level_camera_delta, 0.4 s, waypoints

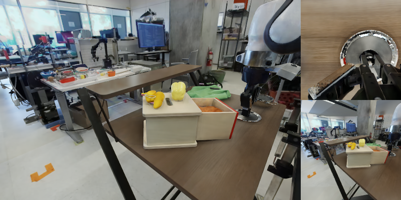R 350 262 488, 0 100 0, -73 0 -68, 17. Camera 283, -1 39 92, 100 3 0

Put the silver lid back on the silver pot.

R522450520500500500483
